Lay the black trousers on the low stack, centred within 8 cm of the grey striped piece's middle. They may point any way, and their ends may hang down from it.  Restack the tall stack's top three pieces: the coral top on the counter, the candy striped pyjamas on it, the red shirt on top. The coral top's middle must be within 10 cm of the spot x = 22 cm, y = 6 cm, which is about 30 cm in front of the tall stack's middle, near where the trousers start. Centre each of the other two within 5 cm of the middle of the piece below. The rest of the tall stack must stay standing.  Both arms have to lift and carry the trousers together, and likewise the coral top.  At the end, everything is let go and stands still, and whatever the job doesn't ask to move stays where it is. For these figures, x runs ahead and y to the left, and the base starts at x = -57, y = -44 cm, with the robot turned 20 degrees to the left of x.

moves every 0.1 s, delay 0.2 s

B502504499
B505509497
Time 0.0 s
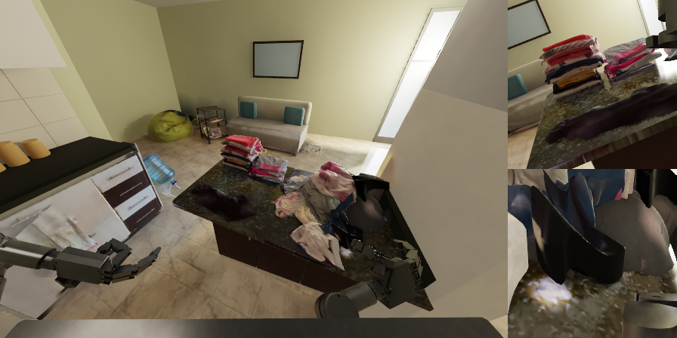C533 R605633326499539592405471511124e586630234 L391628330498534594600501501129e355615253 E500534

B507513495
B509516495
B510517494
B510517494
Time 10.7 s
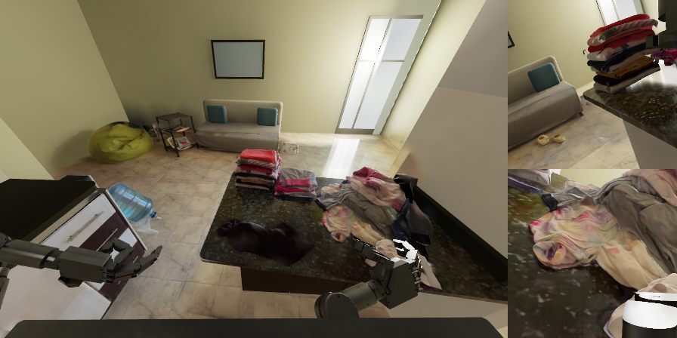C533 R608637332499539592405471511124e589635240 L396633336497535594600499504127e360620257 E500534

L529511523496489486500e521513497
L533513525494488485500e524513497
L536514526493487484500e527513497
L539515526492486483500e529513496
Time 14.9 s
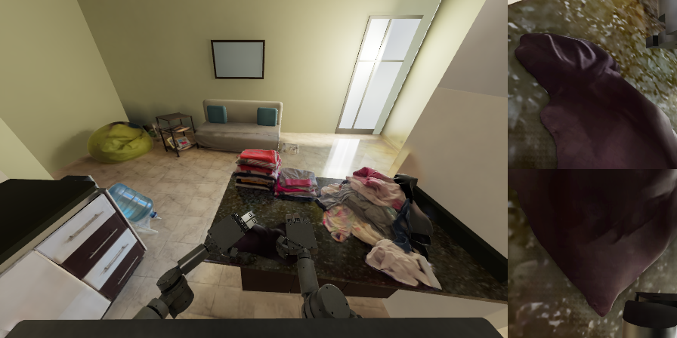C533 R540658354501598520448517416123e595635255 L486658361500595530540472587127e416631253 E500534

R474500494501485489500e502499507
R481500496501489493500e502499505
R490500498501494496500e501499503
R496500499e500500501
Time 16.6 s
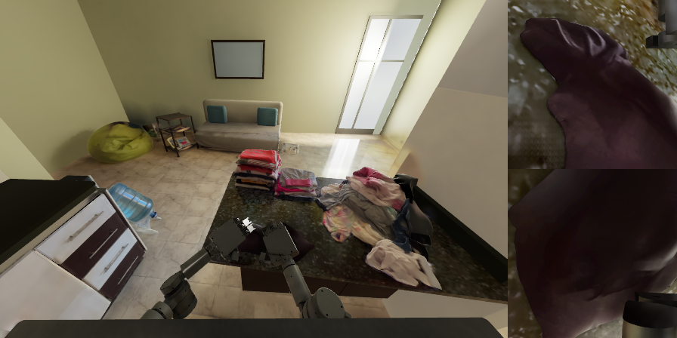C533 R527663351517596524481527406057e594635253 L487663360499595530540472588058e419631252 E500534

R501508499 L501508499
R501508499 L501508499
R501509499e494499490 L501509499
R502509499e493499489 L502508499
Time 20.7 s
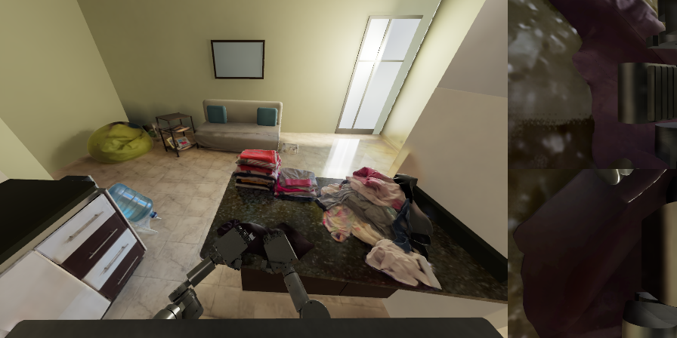C533 R528676351516595525482528406000e588634245 L489677360500595531539472588000e425628257 E500534

R500490501 L500491501
R500499500 L500500501
R500502500 L500502501
R500502500 L500502501
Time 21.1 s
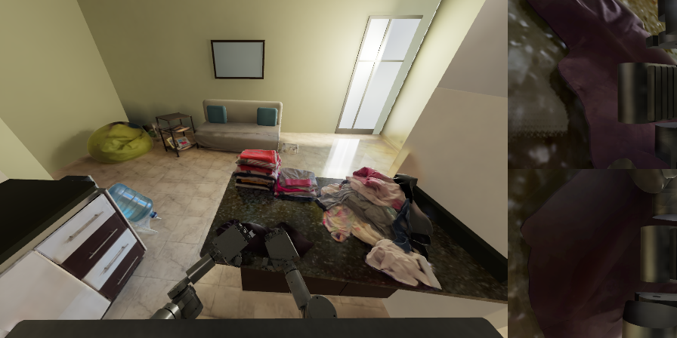C533 R529673352517595525482528406000e588634243 L489674361500595530539472588000e425629256 E500534

R500500500 L500500500
R500500500 L500500500
hold
hold
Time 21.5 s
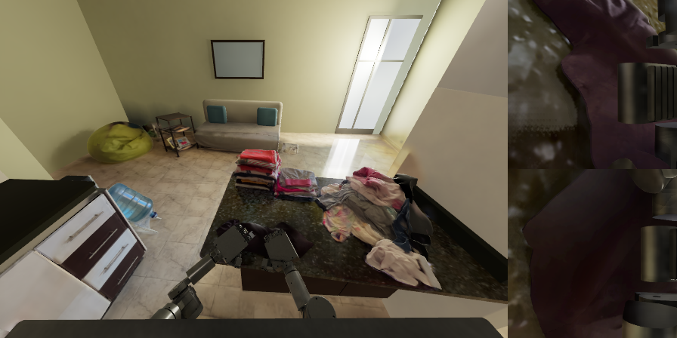C533 R529674351516596524482527405000e588634243 L489675361499595530539472588000e425629256 E500534

hold
hold
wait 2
R500497501500500500525
R500493501500500499525
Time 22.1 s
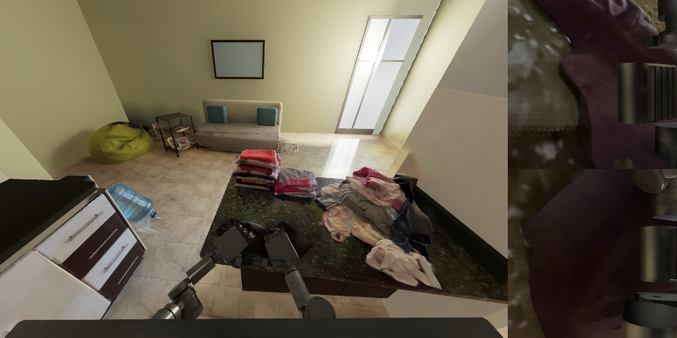C533 R529674351516596524482527405000e588634243 L489675361499595530539473588000e425629256 E500534

R499494499500500500539
R498496496500500501527
R499498497500500500522
R499501499500500500512
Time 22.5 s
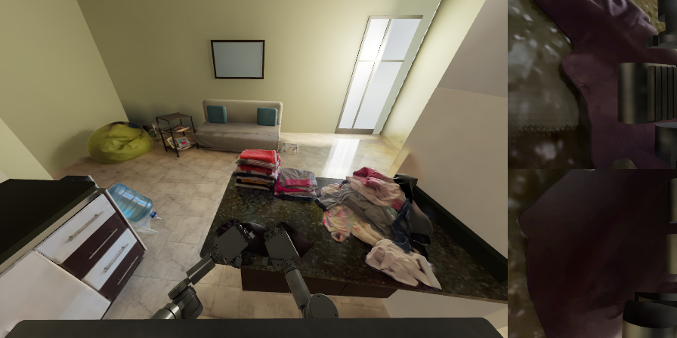C533 R529672351517595525482528406042e588634243 L489675361499595530539473588000e425629256 E500534

R500502500500500500506
R500502500
R500502500
R500503500
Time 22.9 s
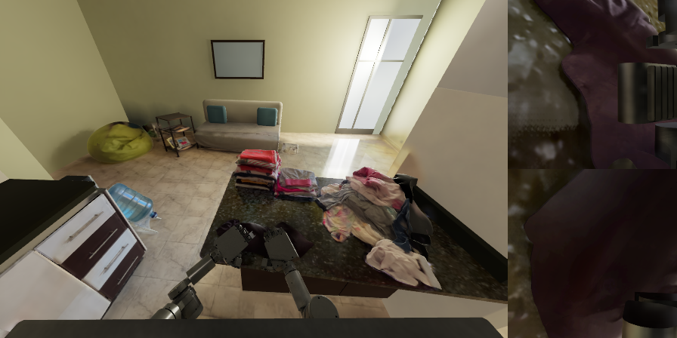C533 R529672351517595525482527406057e588634242 L489675361499595530539473588000e425629256 E500534

R500503500
R500503500
R500503500
R500502500
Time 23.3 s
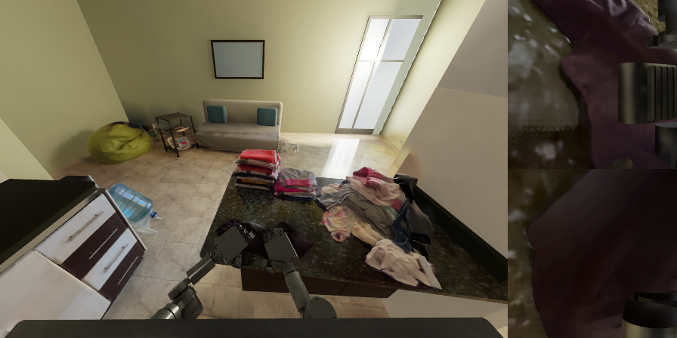C533 R528674351517596524482527405057e588634243 L489675361499595530539473588000e425629256 E500534

R500502500
R500503500
R500503500
R500504500
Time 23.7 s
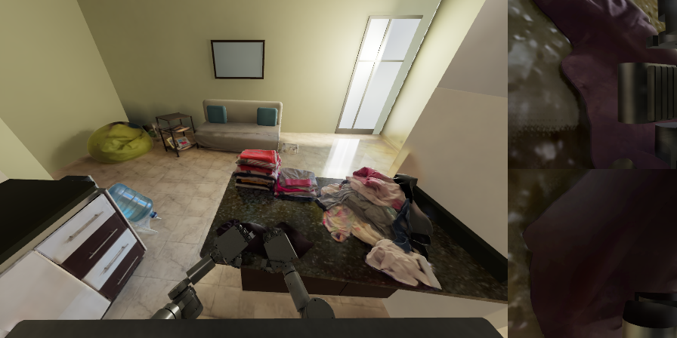C533 R528674351516595525482528406057e588634243 L489675361499595530539473588000e425629256 E500534

R500504500
R500500500
R500500500
hold
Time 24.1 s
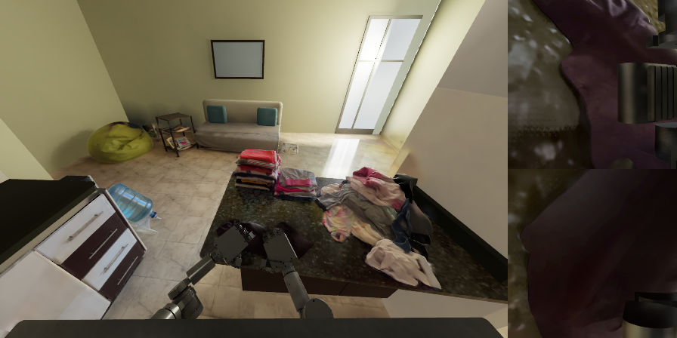C533 R528674351516595526482528406056e588634244 L488675361499595530539473588000e425629256 E500534

hold
hold
R501499500
R503497501
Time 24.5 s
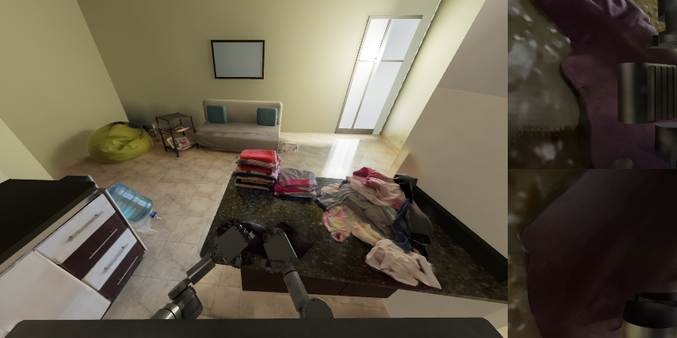C533 R528674351517595525482528406057e588634244 L488675361499595530539473588000e425629256 E500534

R503500503500499500490
R502504503500500500489
R502506503500500500490
R501504503500500500490
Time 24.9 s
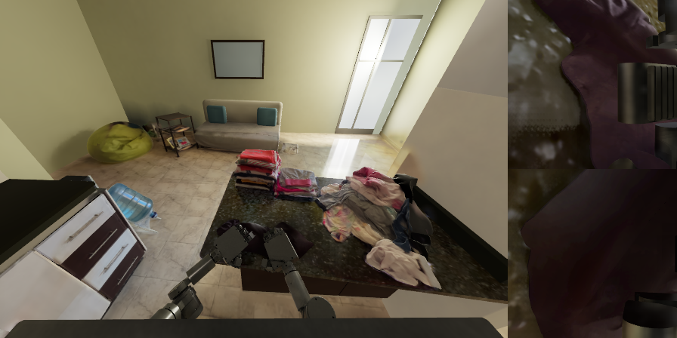C533 R528674351516596525482528406048e588634243 L489675361499595530539473588000e425629256 E500534

R501503504500500500491
R501503503500500500491
R501502502500500500490
R501503500500500500492
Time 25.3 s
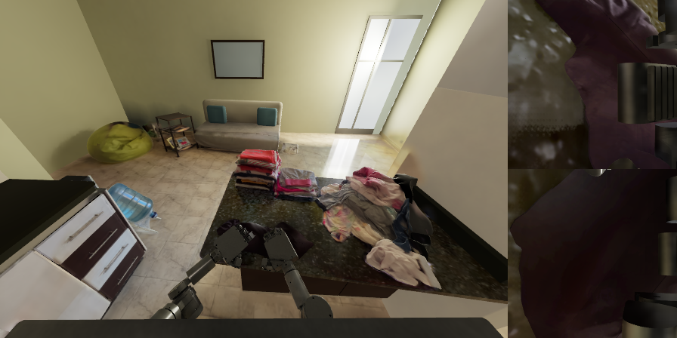C533 R528676353515596525483528405025e589634246 L489675361499595530539473588000e425629256 E500534

R501503500500500500487
R501503500500500499495
R500502500
R500501500
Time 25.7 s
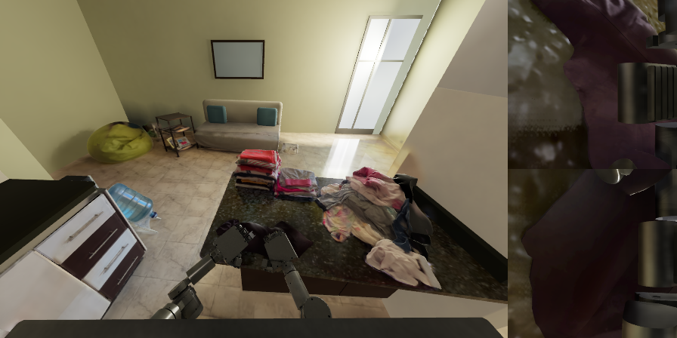C533 R528677353515596525483527405002e589634246 L488675361499595530539472588000e425629256 E500534

hold
hold
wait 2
R501492501
R502484502
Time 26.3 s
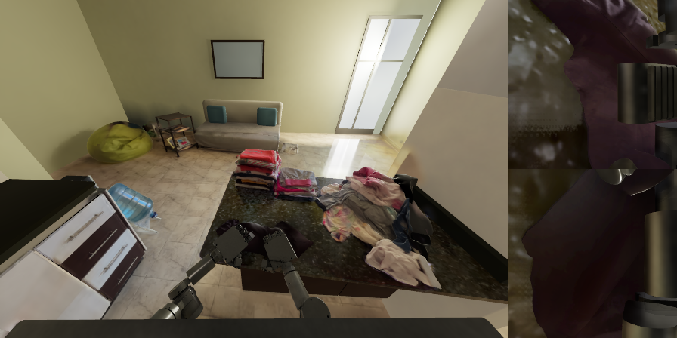C533 R528678353516596525483527405000e589634246 L488675361499595530539472588000e425629256 E500534

R500491501
R500499501
R501502501
R501502501
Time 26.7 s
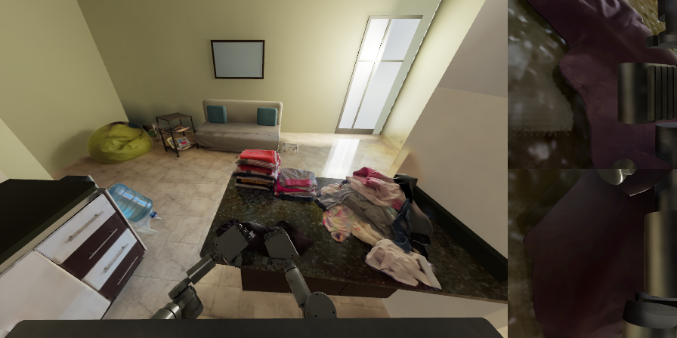C533 R529674353516596525483527405000e588634245 L489674361500595531539472588000e425629256 E500534

R500500500
R500500500
hold
hold
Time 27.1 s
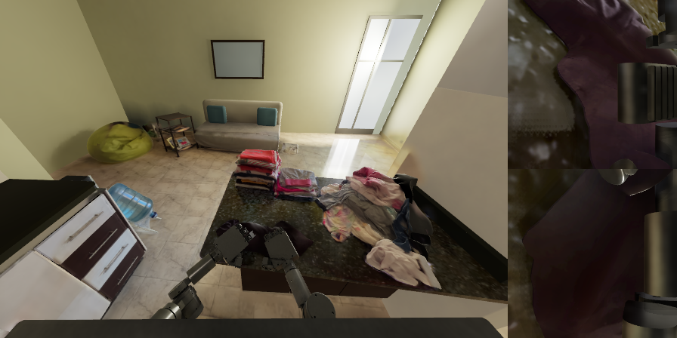C533 R529675353516596524483527405000e588634245 L489674361500595531539472588000e425629256 E500534

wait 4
R500495501 L501495501
R499490503 L502491502
R499484505 L503484504
R500479506 L503479505
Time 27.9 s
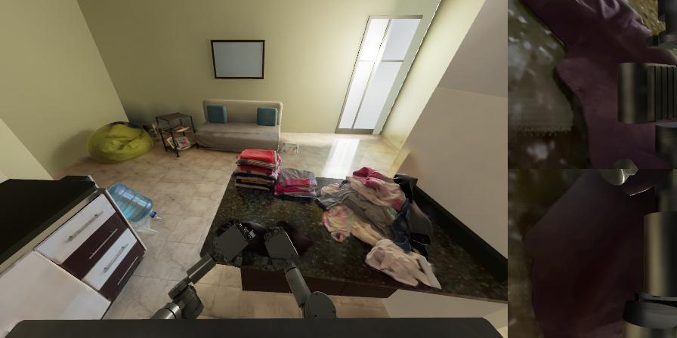C533 R529675353517596524483527405000e588634245 L489674361500595530539472588000e425629256 E500534

R500476508 L503477507
R500475510 L504476509
R501474510 L504474511
R502472512 L504473512
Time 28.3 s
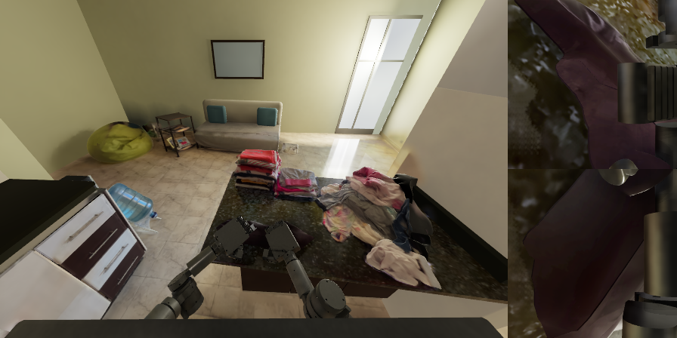C533 R530666356518595525483528405000e586634244 L490666363500595530538472588000e424629256 E500534

R502474512 L503474513
R502474513 L503473513
R502474515 L503474513500498500500
R501475516500498501500 L502475513
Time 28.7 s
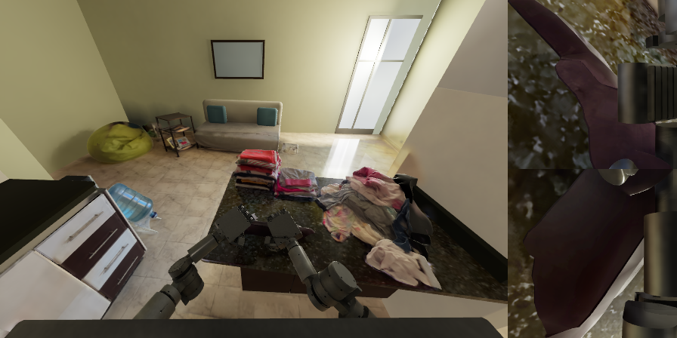C533 R532654362518595524482527405000e588634251 L491654369499595530538473588000e421628261 E500534

R501476518500496501500 L502476513501497500500
R500476520500496501500 L501477514501496501500
R500479521500496500500 L501478513500496500500
R500479522500495500500 L500478514500495500500
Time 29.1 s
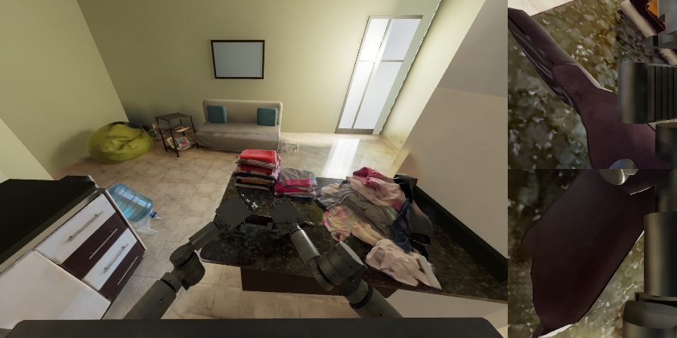C533 R533644369517595525486527405000e593632263 L492643375498595530535473590000e420627266 E500534

R500480522500494501500 L500480513500495500500
R499479523500494501500 L501480513501495500500
R500479524500495500500 L501479513501495500500
R500480523500495500500 L501480513500495500500
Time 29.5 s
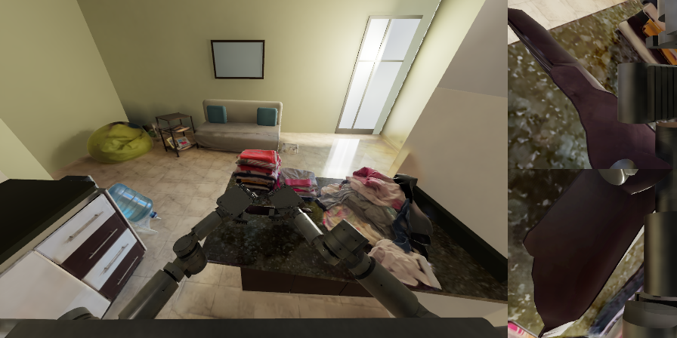C533 R533635379515596526493527404000e600626278 L492635381495595530528473592000e419625272 E500534

R499478523501494501500 L500479513500495500500
R499478523501494500500 L500479514500495501500
R499480522500495500500 L499480515501494501500
R499479523500495501500 L500479514501494500500e497481524
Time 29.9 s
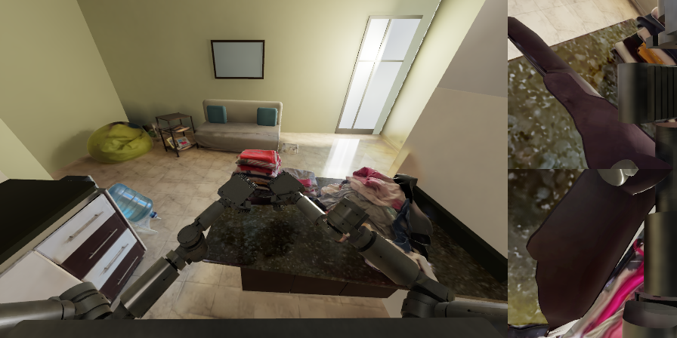C533 R533627389513595527500527404000e607617292 L492626386493595529520473594000e416620281 E500534

R499479523500494500500e517462530 L502479513500495500500
R499479523500494500500e517457530 L502479513500495500500
R500478524501495500500 L503479512500495499500
R500479524500495500500 L503479512500495499500
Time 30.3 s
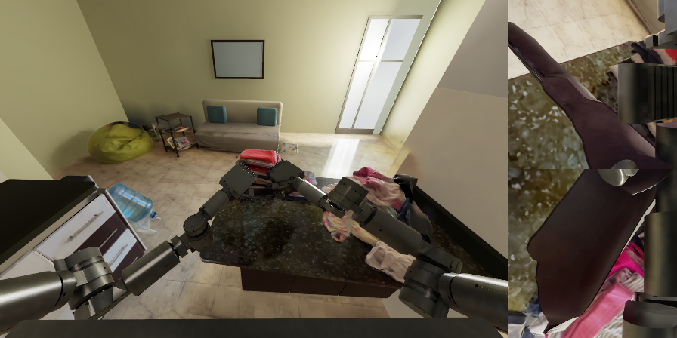C533 R533619399511596527508527404000e613603304 L492618393489595529512472595000e413611292 E500534

R499480523500494500500e505456520 L502480513499495499500
R498478523500494500500 L503479513499495499500
R500478523501495499500 L504479513500495499500
R498477522501495500500 L503480513500495500500
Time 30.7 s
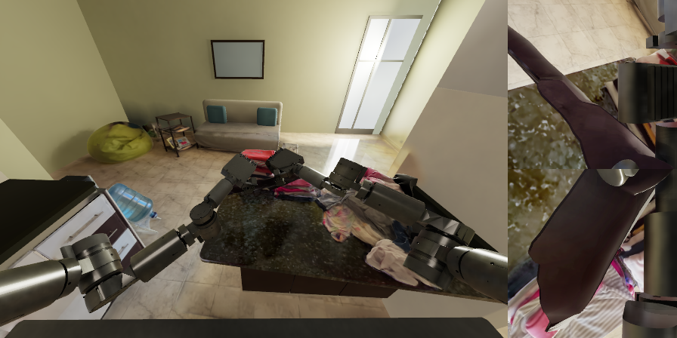C533 R532610408508596528516526405000e615586313 L492609398487595528505473596000e418605297 E500534

R499478523500495500500 L502480513500495500500
R497477522500494500500 L503478513500495499500
R497480519501494500500 L503481511500496500500
R496483516501495500500 L503484510500496500500
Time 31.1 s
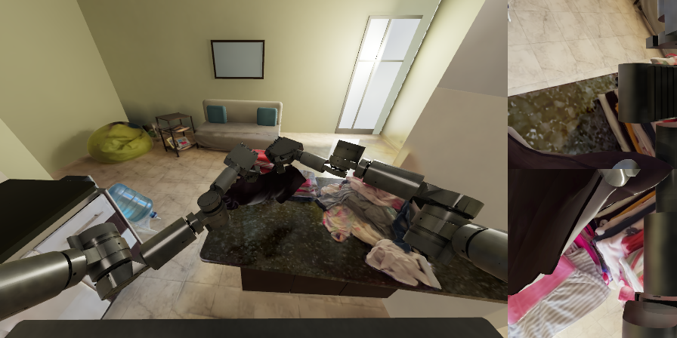C533 R532602418506596528523526406000e611569318 L493601404486595526497473596000e425598300 E500534

R497490508e485494501 L503491505e511494499
R498496501e498504500 L502497501e505501498
hold
hold
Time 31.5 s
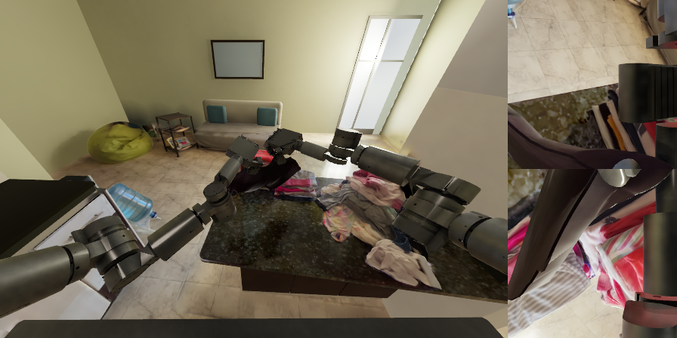C533 R531596424504596529528527408000e604561319 L494595407484595526493473596000e430593301 E500534

hold
hold
hold
hold
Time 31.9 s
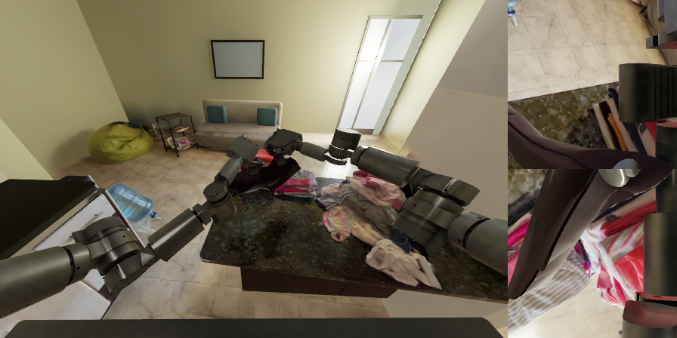C533 R531596424505595530528527408000e604562319 L494596407485595526493473596000e430593301 E500534

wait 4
B502496501
B504491502
B506487504
B508483504
B508482505
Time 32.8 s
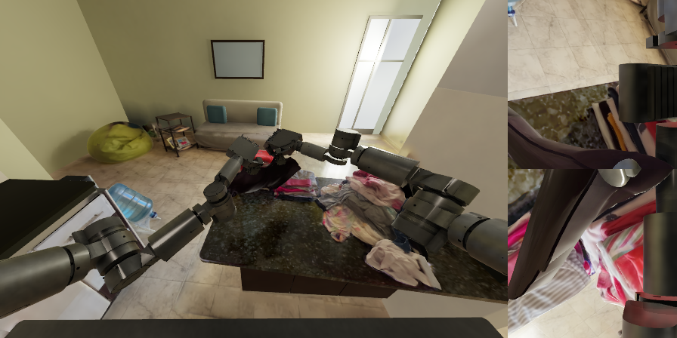C533 R532596424505595530528527408000e605562319 L494596407485595526493473596000e431593301 E500534

B509482505
B509482505
B509482505
B509482506
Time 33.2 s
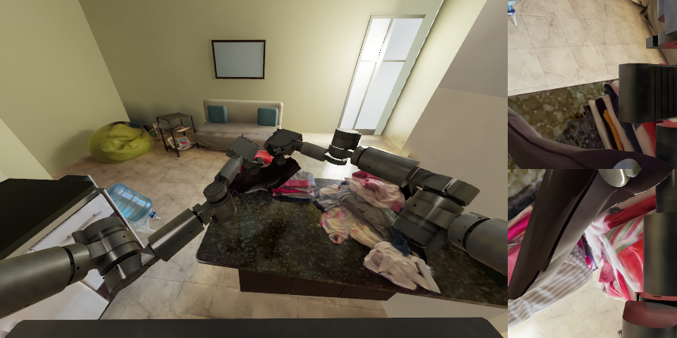C534 R529592420504595530529527408000e602557316 L491591403484595526492473596000e429589296 E500534

B509482505
B509482505
B509482505
B509482506
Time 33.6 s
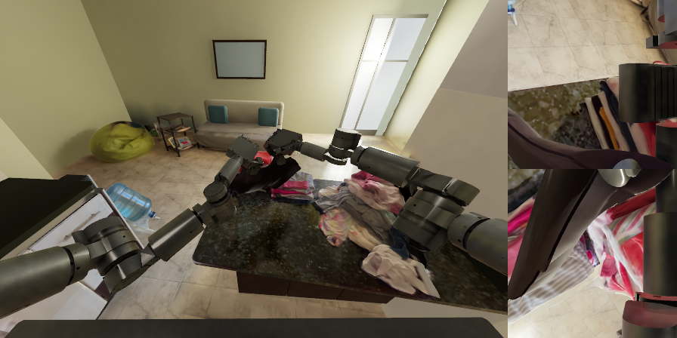C534 R528598418504595530528527408000e601563313 L491597401485595526492473596000e427595295 E500534

B509482506
B508482505
B508482505
B508482505
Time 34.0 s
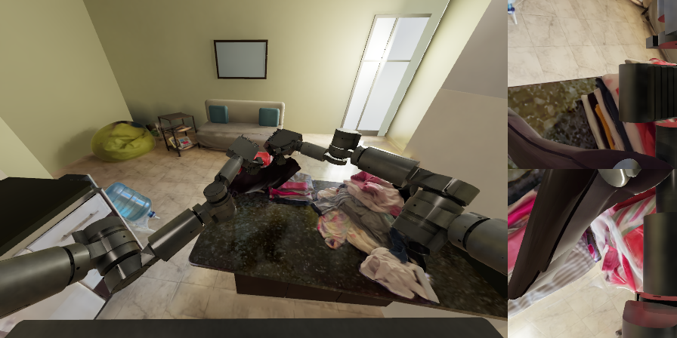C534 R527596418505595530528527408000e600561313 L489596401485595526493473596000e426593295 E500534

B509482505
B509482506
B509482506
B509482506
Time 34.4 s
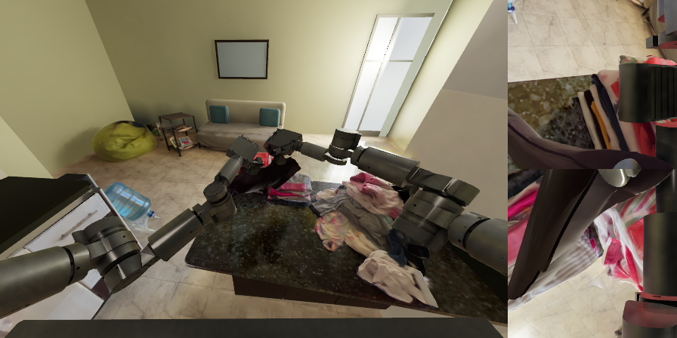C534 R530597419504595530529527408000e603562315 L492596402485595526492473596000e429594296 E500534

B509482505
B509482505
B509482505
B509482505
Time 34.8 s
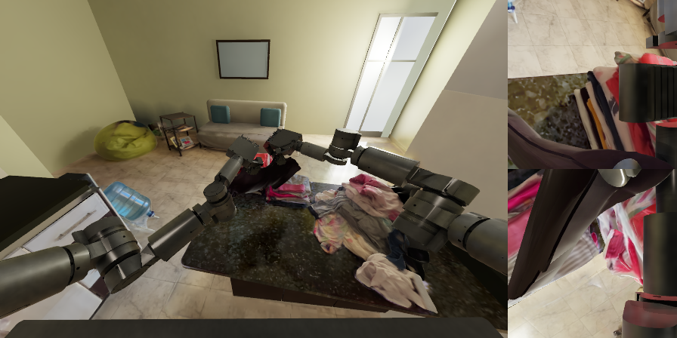C535 R533596416504595530529527408000e606561312 L496595399484595526492473596000e433593292 E500534

B509482505
B509482506
B509482506
B509482506
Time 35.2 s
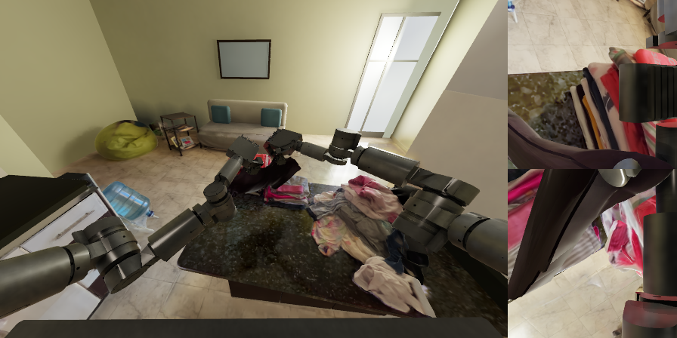C534 R530596420504595530528527408000e603562315 L493596403485595526492473596000e430593297 E500534

B508482506
B508482505
B508482505
B509482505
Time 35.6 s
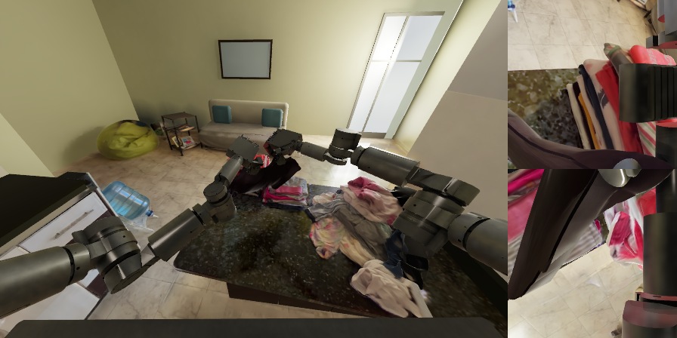C534 R527598417504595530530527409000e602564314 L490598399484595525490473596000e428596292 E500534

B509482505
B509482505
B509482506
B509482506
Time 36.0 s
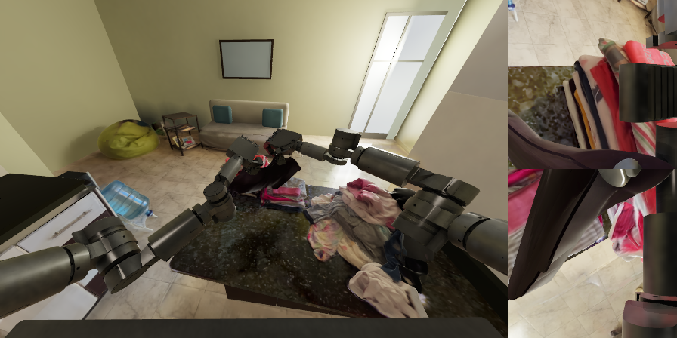C534 R527596418504595530528527408000e600561313 L490595401485595526492473596000e426593294 E500534

B509482506
B509482505
B509481505
B509481505
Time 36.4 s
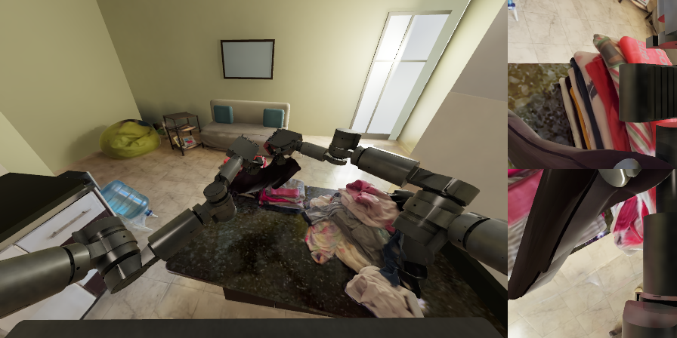C533 R527595423504595530528527408000e600560319 L490594407485595526492473596000e426592300 E500534

B508481505
B508482505
B508482506
B509482506
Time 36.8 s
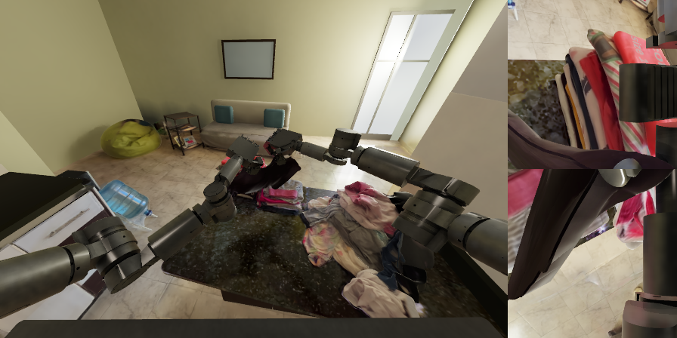C534 R529595418504595530529527408000e603560314 L492594401485595526492473596000e429592295 E500534

B509482506
B509482505
B509482505
B509482505
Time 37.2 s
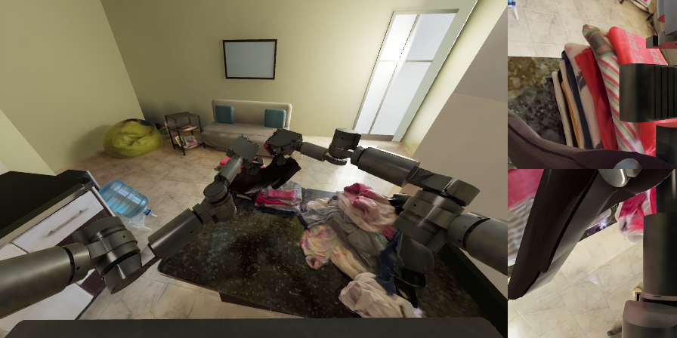C534 R532595420504595530529527408000e606561316 L495595403484595525491473596000e432592296 E500534

B509482505
B509482506
B509482506
B509482506
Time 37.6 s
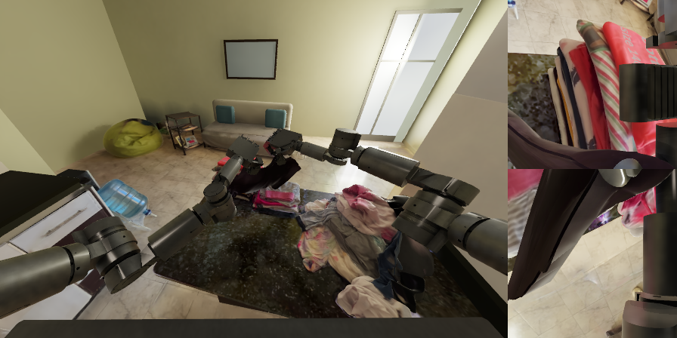C534 R522597419504595530528527408000e595563315 L485597403485595526492473596000e422594296 E500534

B508482505
B508482505
B508482505
B509482505
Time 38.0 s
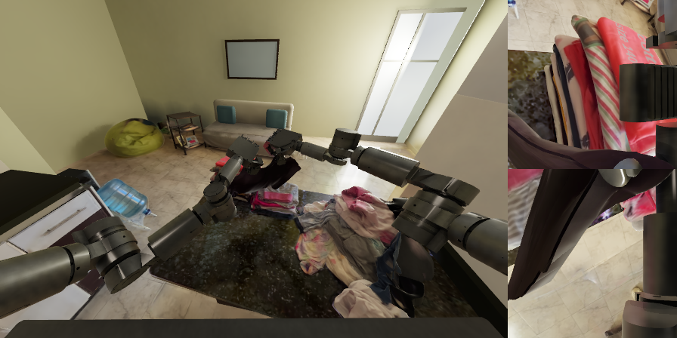C533 R529593423504595530529527408000e603559319 L492593406484595525491473596000e430590299 E500534

B509481505
B509481505
B509481506
B509482506
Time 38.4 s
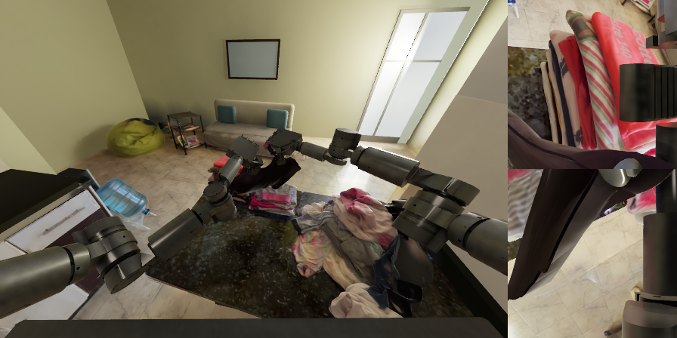C534 R529596420504595530529527408000e603562316 L492596403484595525492473596000e429593296 E500534

B509482505
B509482505
B508482505
B508482506
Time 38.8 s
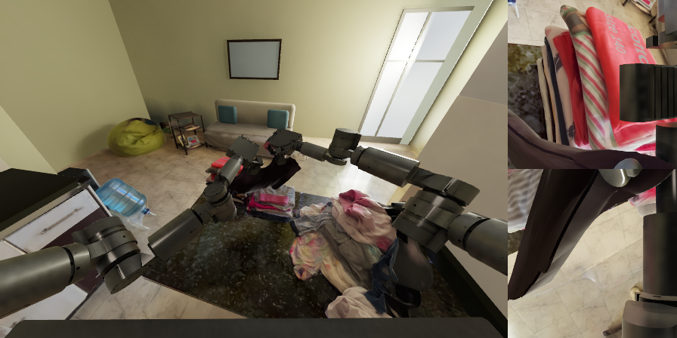C534 R529595420504595530528527408000e603560315 L492595403485595526492473596000e429592296 E500534

B508482506
B509482506
B509482505
B509481505
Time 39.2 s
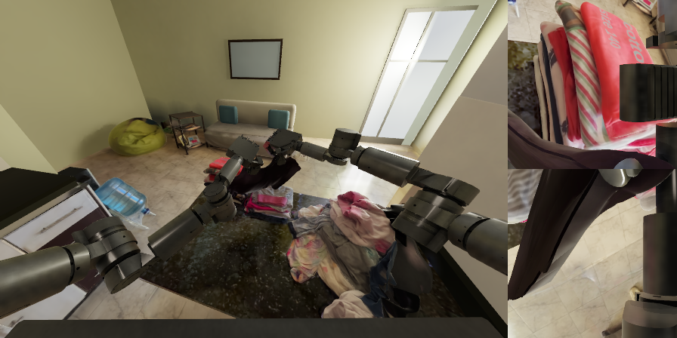C535 R528600419504595530528527408000e601566314 L491600402485595526493473596000e427597296 E500534

B509481505
B509481505
B509482505
B509482506
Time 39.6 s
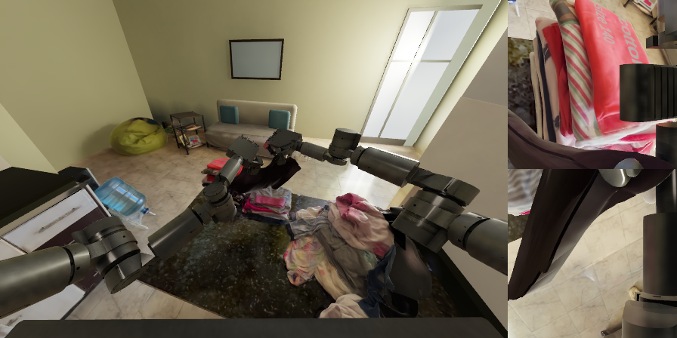C534 R528598417504595530528527408000e601563313 L491597401485595526492473596000e427595294 E500534

B509482506
B508482505
B508482505
B508482505
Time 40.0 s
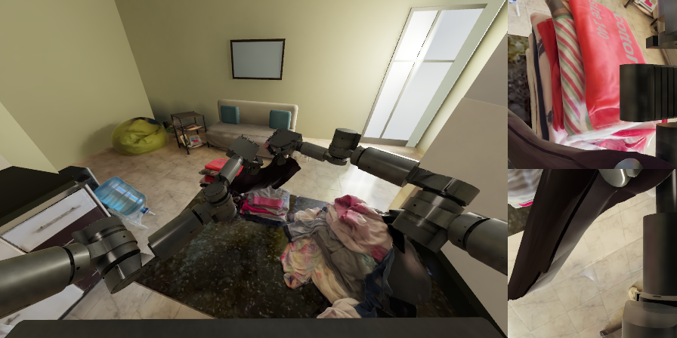C533 R530595421504595530528527408000e603561316 L492595404485595526492473596000e429592297 E500534

B509482505
B509482505
B509481506
B509481506
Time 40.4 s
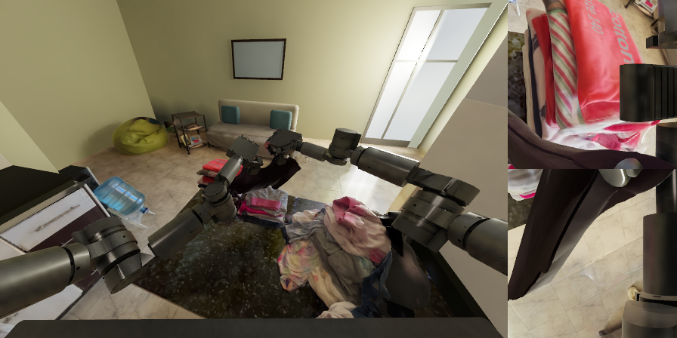C534 R528594419505595530528527408000e601559314 L491593402485595526493473596000e427591296 E500534

B509481506
B509482505
B508482505
B508482505
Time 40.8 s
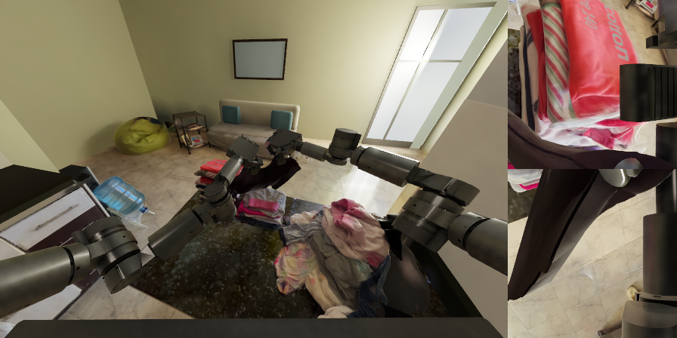C534 R527597421504595530530527409000e603562318 L491596403484595525490473596000e430594295 E500534

B508482505
B509482505
B509482506
B509482506
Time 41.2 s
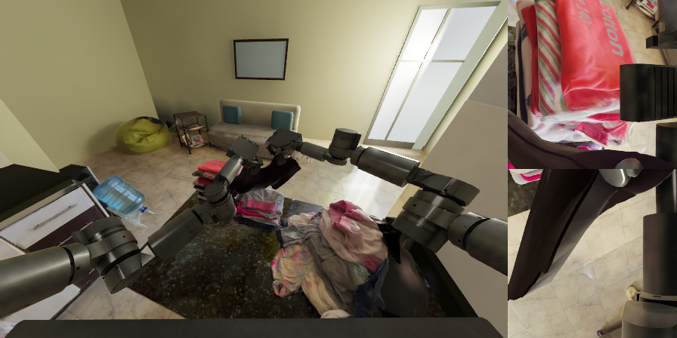C534 R527593420504595530528527408000e600558315 L490592403485595526492473596000e427590296 E500534

B509481506
B507486504
B505490502
B503495501
